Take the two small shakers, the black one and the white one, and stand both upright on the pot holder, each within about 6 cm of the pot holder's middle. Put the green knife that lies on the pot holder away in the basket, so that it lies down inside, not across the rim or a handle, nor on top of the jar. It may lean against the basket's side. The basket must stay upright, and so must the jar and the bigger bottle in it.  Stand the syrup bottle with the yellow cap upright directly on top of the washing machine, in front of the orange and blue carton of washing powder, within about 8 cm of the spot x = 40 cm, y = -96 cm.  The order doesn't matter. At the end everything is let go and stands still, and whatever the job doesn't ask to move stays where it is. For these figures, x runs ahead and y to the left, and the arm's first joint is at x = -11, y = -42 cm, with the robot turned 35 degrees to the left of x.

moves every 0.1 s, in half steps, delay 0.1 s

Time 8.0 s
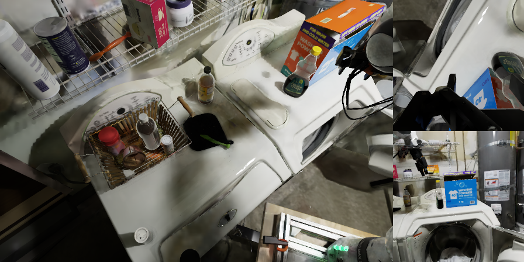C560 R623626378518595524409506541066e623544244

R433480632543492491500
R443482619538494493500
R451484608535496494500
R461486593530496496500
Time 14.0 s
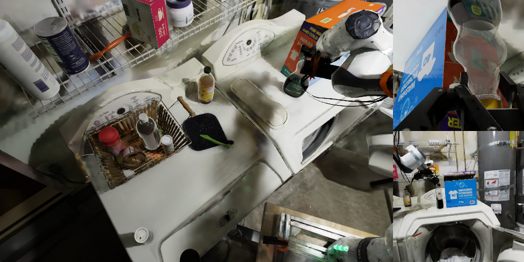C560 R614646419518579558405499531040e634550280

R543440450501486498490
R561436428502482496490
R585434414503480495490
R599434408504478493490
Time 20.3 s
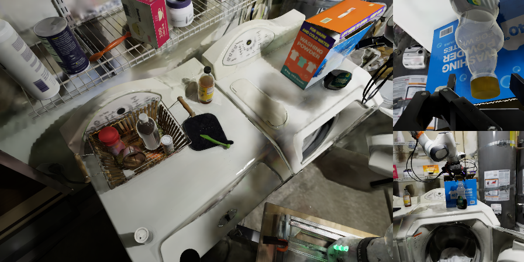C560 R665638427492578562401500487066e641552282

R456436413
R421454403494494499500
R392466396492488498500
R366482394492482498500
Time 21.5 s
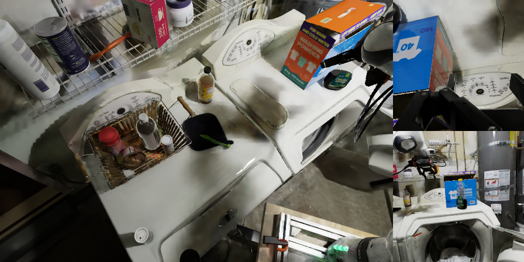C560 R613632394478583551408499461066e627544251

R353518423493480496500
R353518427494480494500
R354516430494480494500
R354514433495478493500
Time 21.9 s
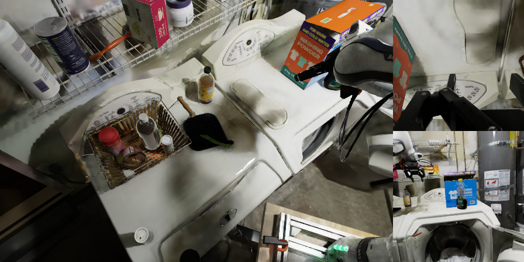C560 R589636384473585544413498450066e624544247

R355512436495478493500
R357512437495478493500
R353512439495478493500
R351512443494478494500
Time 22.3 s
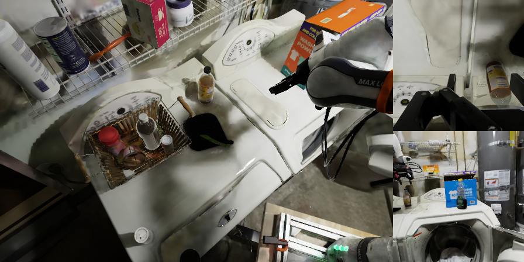C560 R566639374470587538421499439066e622544246

R346510449494478494500
R342510451494478494500
R339510454493478496500
R336510455493478496500
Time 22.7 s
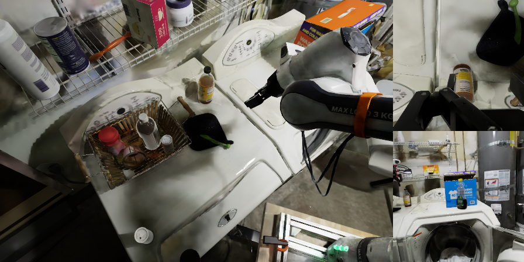C560 R544642363469589533429501430066e620544249

R336510455493478496500
R335512456493478496500
R333512456490478497500
R333512456490480497500
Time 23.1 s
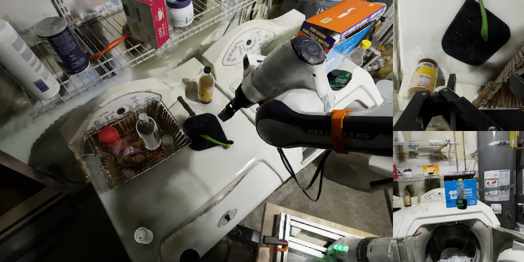C560 R521646353469591527439502421066e617546258

R334514458492480498500
R345514464492482498500
R353514469492482498500
R370512475495486497500
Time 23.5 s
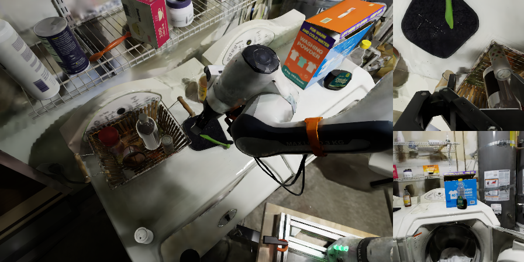C560 R499649344468593520449501414066e613550272

R384510483495488497500
R403510491497492496500
R418508497499494497500
R440510506
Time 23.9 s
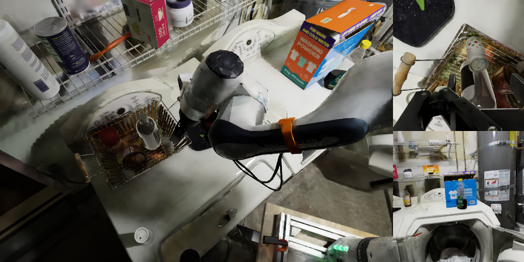C560 R483651338468594514456499410066e607556282

R457512513
R474506518
R483500518
R489494517
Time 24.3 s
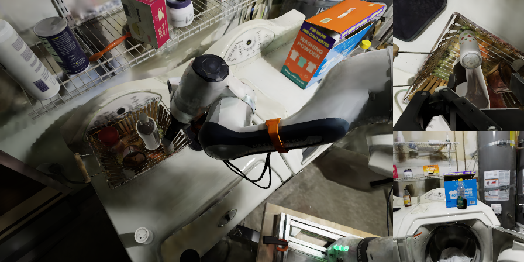C560 R478654338468594513458498409066e603559285

R491490513
R492490511
R492492511
R493494510
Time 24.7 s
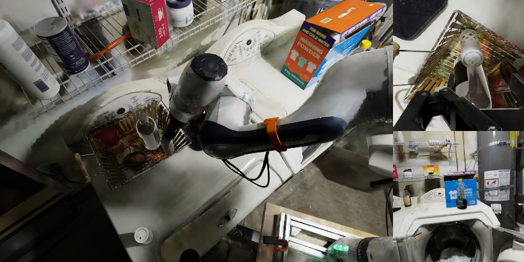C560 R477654338468594514458499409066e603560286

R494496506
R498500504
hold
hold
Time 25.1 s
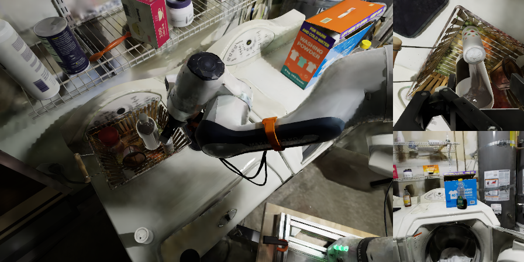C560 R477653339469594515456500410066e602560286

hold
hold
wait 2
R500514500500498500492
R500530500500498500492
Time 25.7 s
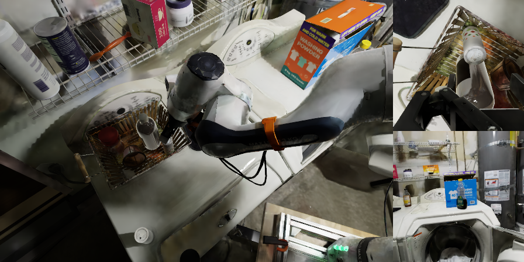C560 R477653340469594515456500410066e602560286

R497556501500498500493
R492578502
R482586504
R474586506
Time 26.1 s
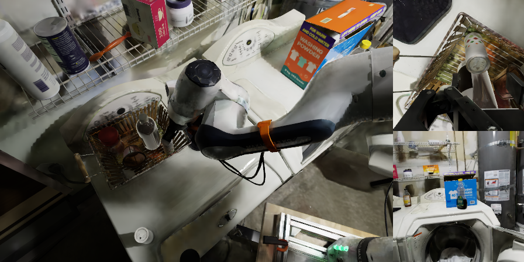C560 R477661340471595515457501410058e600563288

R471574507
R467562510499500506500
R469548511499500506500
R469540511501500507500
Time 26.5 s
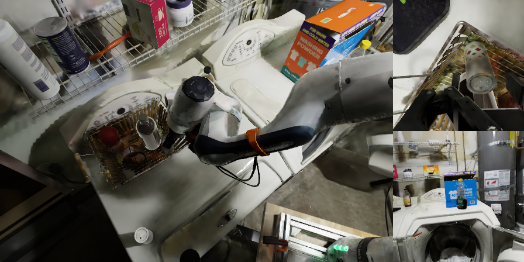C560 R475673341472595514457500410058e596568292

R475530509501500507500
R477522508501500507500
R481512506502500505500
R484504505
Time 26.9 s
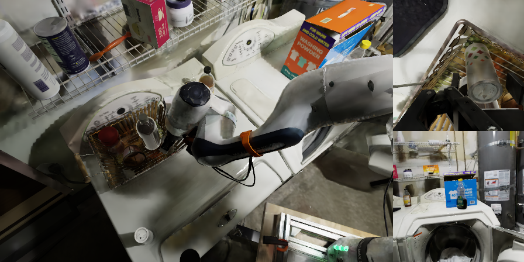C560 R473678342471595514457500410058e593571295

R487500502
R488498501
R490498501
R493500501
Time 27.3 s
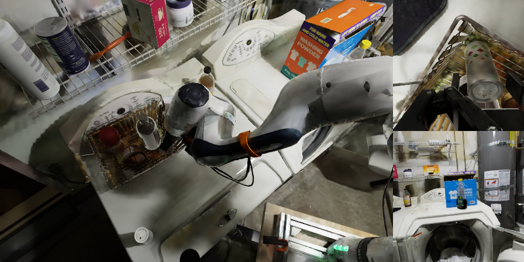C560 R472678342470594514457500410058e593572295

R496500500
hold
hold
hold
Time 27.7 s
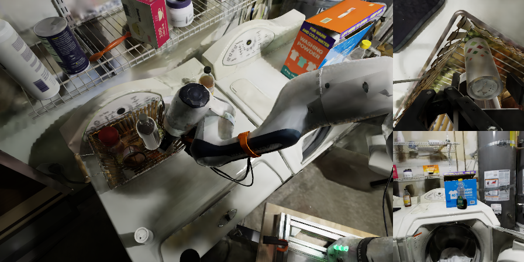C560 R471678342469594515457500410058e593572295

hold
R503500499500500500460
R503500499500500500460
R503500499500500500460
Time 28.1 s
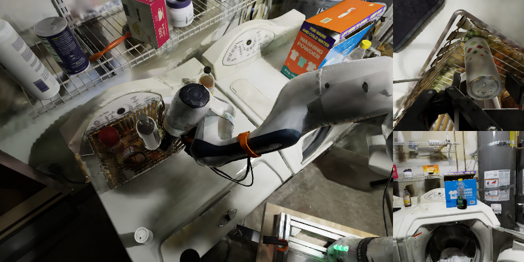C560 R471678342469594515457500410052e593572295

R503500499500500500460
R503502499500500500460
R503502499500500500460
R503502499500500500460
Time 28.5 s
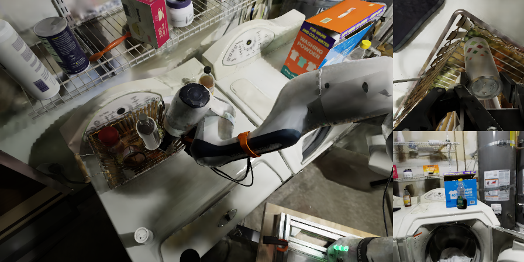C560 R471678342469594515457500410041e593572295

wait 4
R503488499
R503474499
R503460499
R502444501
R501428503
R504418502498498499490
